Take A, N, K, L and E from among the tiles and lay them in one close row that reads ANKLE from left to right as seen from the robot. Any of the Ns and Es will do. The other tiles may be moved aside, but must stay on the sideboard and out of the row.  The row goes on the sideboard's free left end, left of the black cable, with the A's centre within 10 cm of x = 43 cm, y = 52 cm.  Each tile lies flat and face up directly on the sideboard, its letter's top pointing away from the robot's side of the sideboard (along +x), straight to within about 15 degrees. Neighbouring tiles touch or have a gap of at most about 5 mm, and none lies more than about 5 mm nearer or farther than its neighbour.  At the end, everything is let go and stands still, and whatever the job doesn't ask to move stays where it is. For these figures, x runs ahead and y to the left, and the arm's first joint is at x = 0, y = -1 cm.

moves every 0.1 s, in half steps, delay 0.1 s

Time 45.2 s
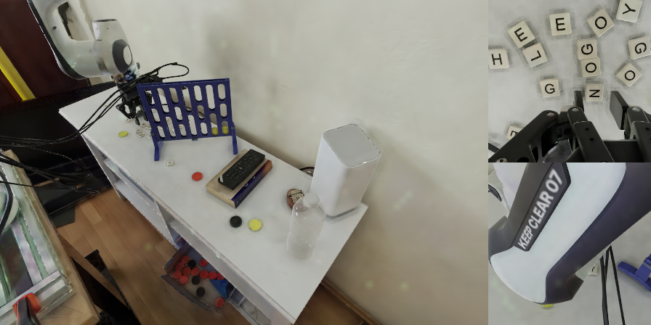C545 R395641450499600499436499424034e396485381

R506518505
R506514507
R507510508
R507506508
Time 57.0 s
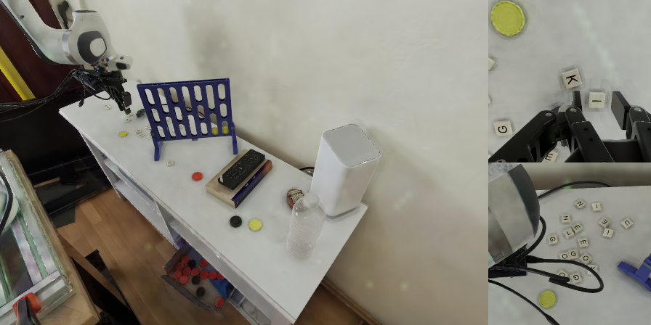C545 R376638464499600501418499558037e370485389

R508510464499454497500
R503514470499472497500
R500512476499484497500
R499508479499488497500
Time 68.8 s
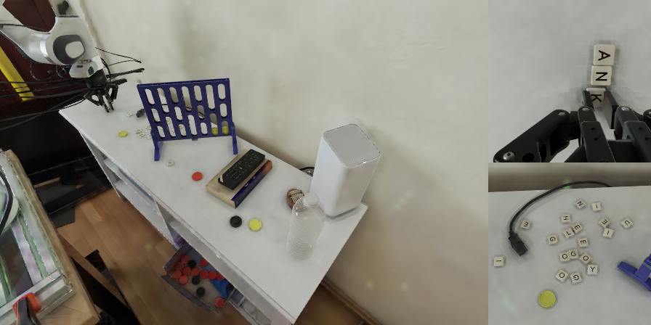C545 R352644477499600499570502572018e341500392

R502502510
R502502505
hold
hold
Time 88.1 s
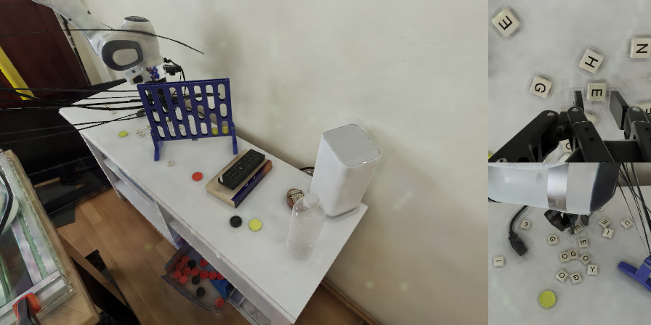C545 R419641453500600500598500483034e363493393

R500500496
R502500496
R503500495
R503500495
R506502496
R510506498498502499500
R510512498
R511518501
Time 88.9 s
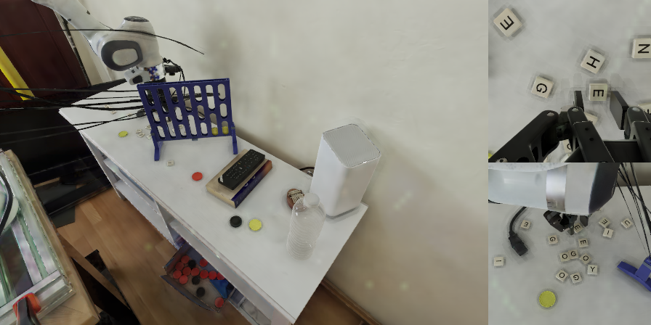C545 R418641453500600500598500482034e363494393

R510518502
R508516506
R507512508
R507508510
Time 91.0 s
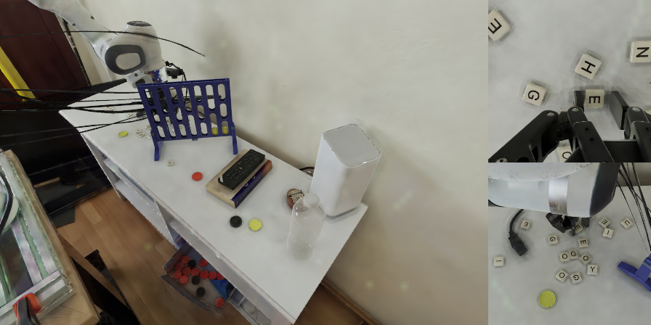C545 R420644453501600500598499482032e364496394

R498498499500500500470
R499500497499500502479
R497500496499500502483
R499500497500500500483
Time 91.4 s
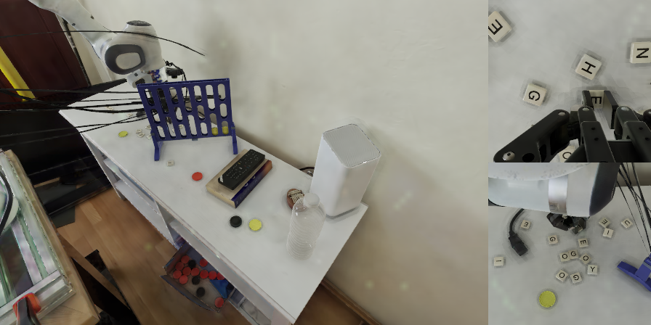C545 R420644453500600500598500482018e364495394

R499500497500500500483
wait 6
R499488497
R499478497
R484454501500488500490
R469432505500476500490
R426428516499458502490
R390432524499446502490
R360450530500436500490
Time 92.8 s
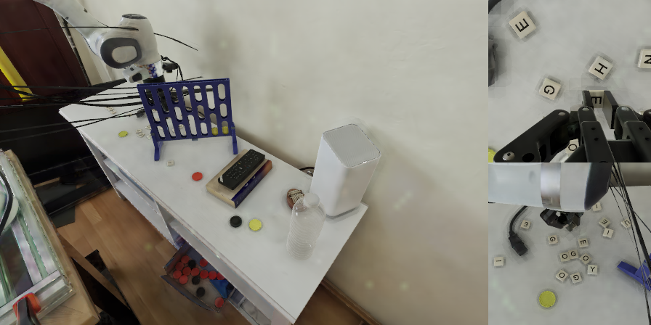C545 R413638457500600500600500497018e361491392

R342466530500430500490
R340480531499428497490
R346488532501428498490
R359492533502430496490
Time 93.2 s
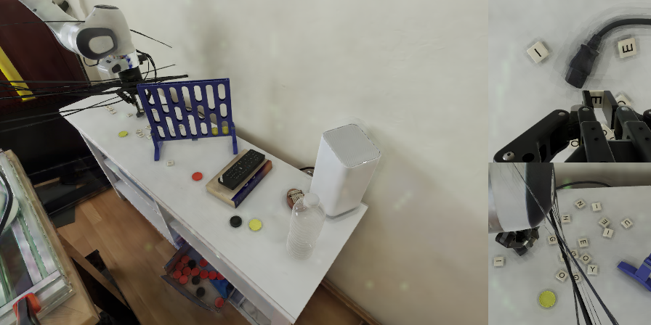C545 R391635462498600499596502527018e353487389

R368496538504432497490
R388502541504440497490
R401508542504444497490
R430522536504454495490
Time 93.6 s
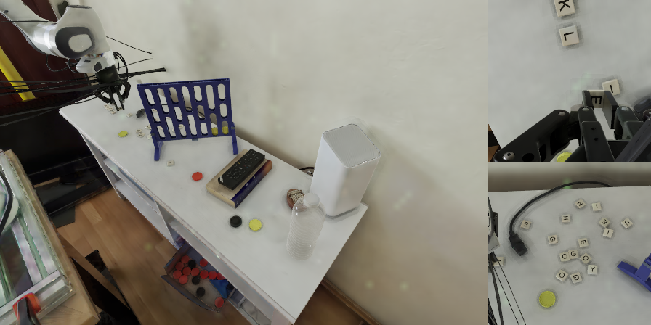C545 R369635465498600498583503556018e346487388

R453536531504460495490
R480544524504474495490
R499546522504484495490
R508536521504490495490
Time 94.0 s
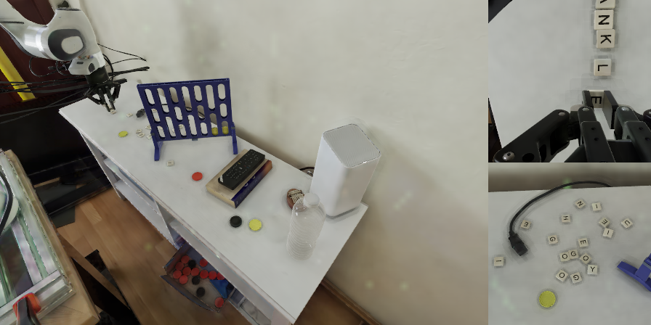C545 R360638467498600498572503570018e344490388

R510524522504494495490
R508514521504496497490
R506508520504496497490
R504508520504496497490
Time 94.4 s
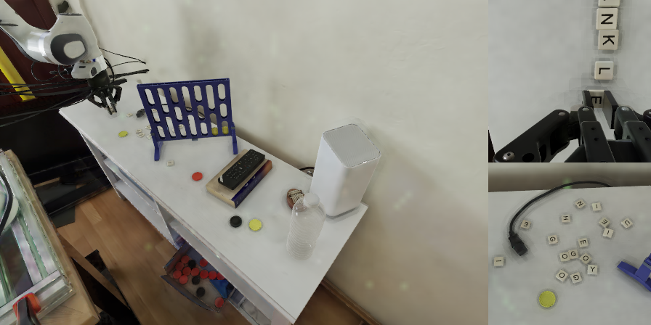C545 R360640468499600498571502571018e344492390

R505508518504496497490
R505508513
R507508510
R504506506
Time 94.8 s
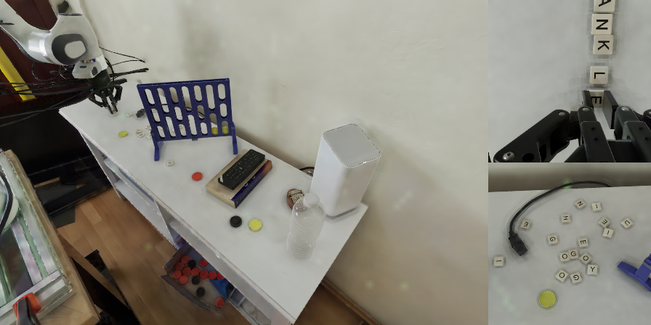C545 R361641469499600499570501571018e344493390

R503502504
hold
hold
hold
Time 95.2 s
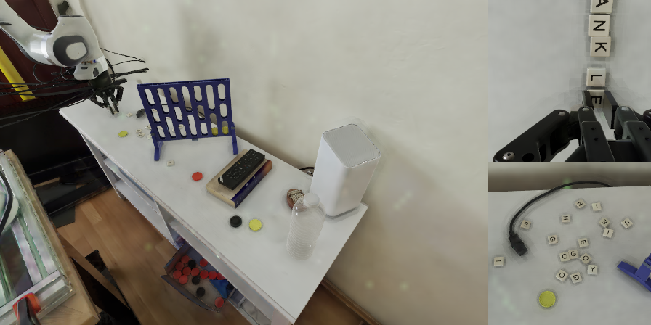C545 R361642470500600500570500572018e344494390

hold
R502498496
R502498496
R501498498
R501498498
R499498497
R499504497
R498510499
R498512499
R498516499
R498518499
R497516501
R496514503
R494510504
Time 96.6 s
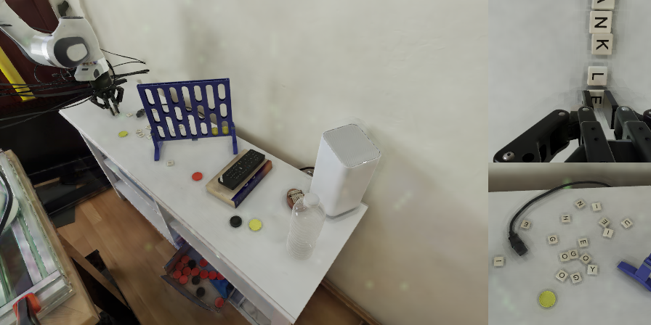C545 R361643470500600499570500572018e344495391

R493508506
R493508506
R494506504
R496504503
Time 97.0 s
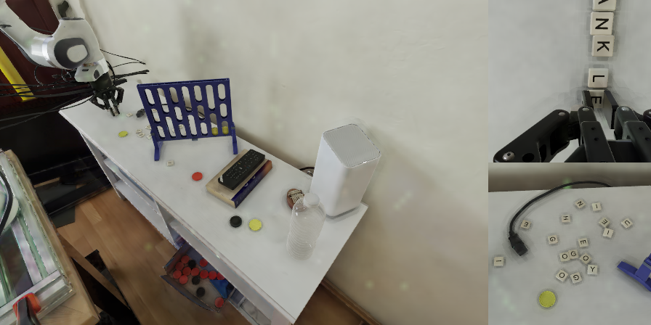C545 R361644470501600499569500572018e343495391

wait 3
R494500504
R490500507
R490500507
R487500509
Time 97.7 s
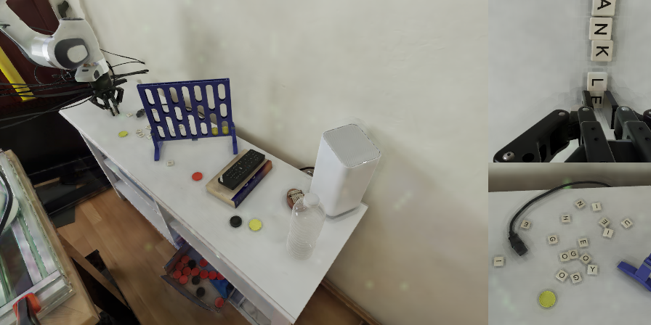C545 R360644471500600500569500572018e344496391

R487500509
R488500507
R489500504
R492500498
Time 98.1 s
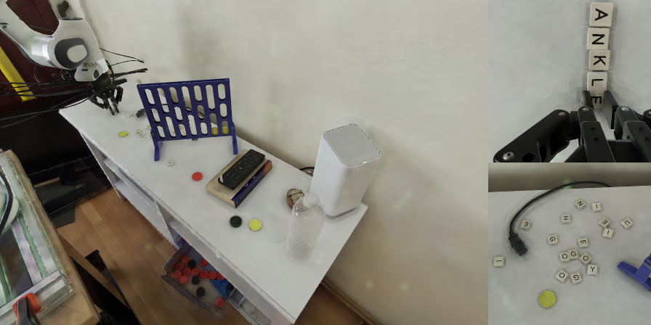C545 R359644473500600501569499573018e343496391

R493500497
R494500495
R494500495
R494500493
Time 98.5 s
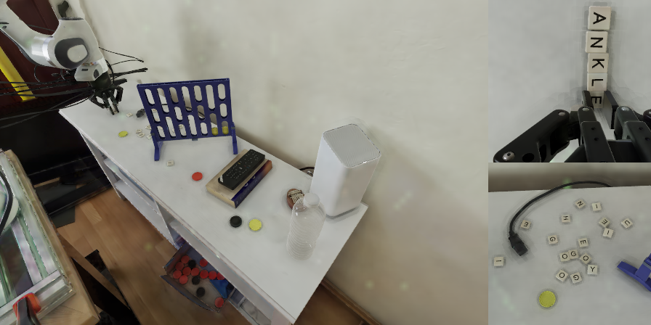C545 R359644473500600501569499572018e343497391

R496500494
R498500495
R503500495
R504500495
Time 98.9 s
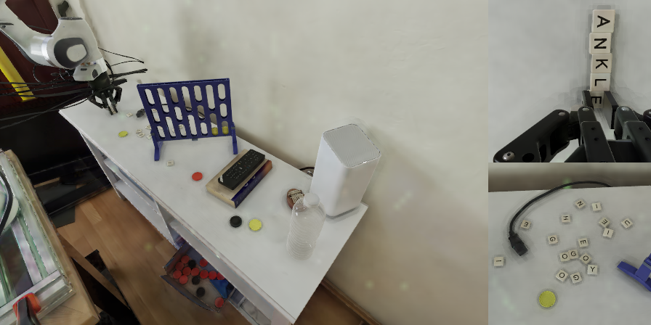C545 R358644473499600500570500572018e343497391

R506500496
R507500499
R507500499
R505500498
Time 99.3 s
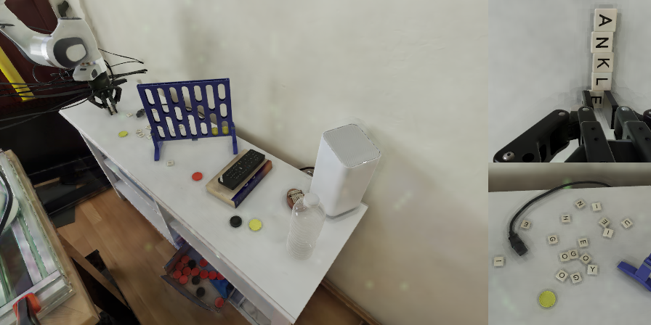C545 R358644473500600500570500572018e342497391

R504500500
hold
hold
R503500499500500500521
R500500500500500500521
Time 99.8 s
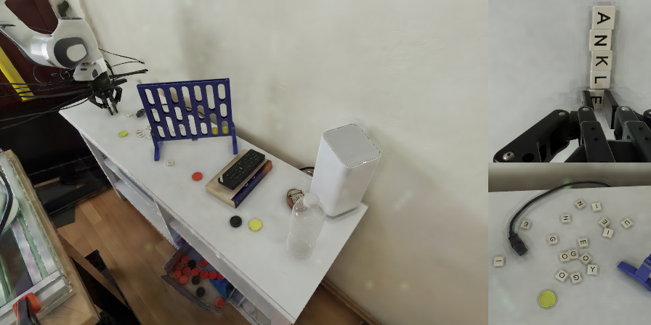C545 R358644472500600500570500572018e342497391

R500500500500500500521
R500500500500500500512
R500500500
hold
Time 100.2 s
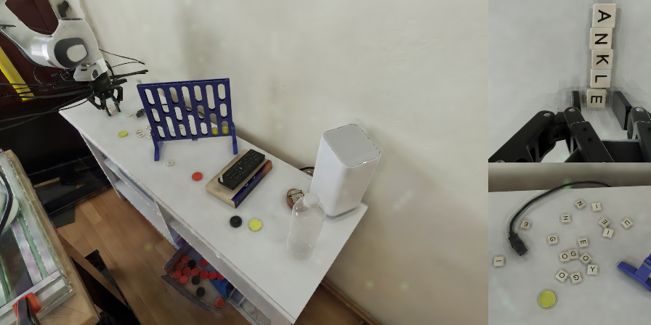C545 R358644472500600499570500572039e342497391

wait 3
R500488500
R500476500
R500448500
R497420501
R494404499
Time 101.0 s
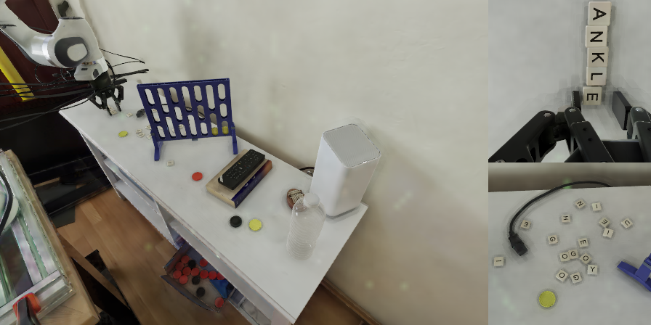C545 R360643473501600500570499572038e342496391

R492394494
R493408486
R494426480
R495450478
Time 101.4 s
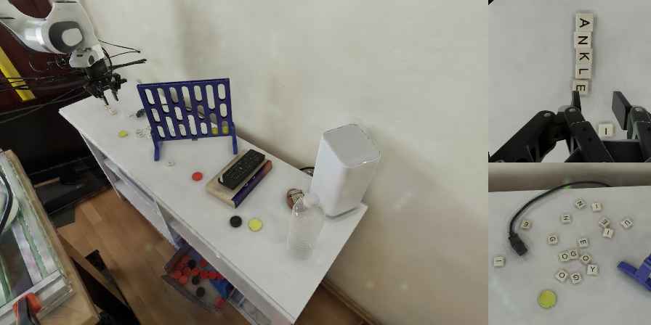C545 R359632475501600500570499572038e342490388

R495468478
R494478480
R495480482
R493480486
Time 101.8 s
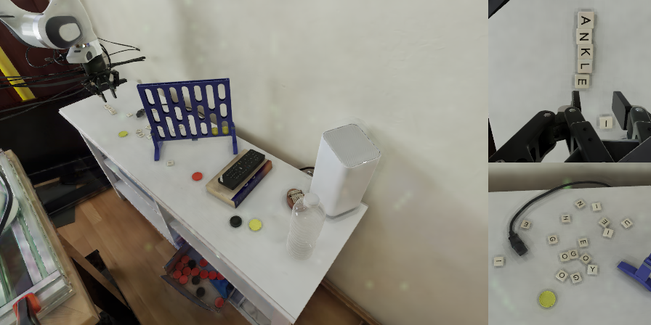C545 R359630474501600500570500572038e342487387

R494480489
R494482493
R498488495
R499496497
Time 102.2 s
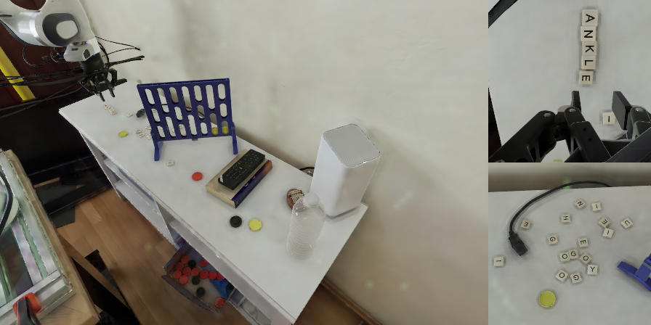C545 R359627473500600500570500572038e342485386

hold
R499506502
R500506504
R500506504
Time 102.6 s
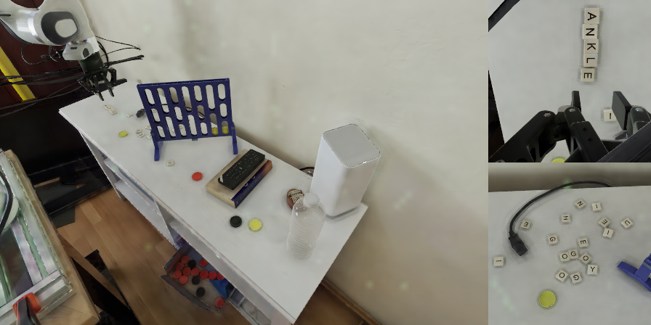C545 R359627472500600499570500572038e342484385

R500506504
R500506504
R500506504
R500506504
R500506504
R500504504
R499504506
R499502506
R499502506
R499502506
R500502504
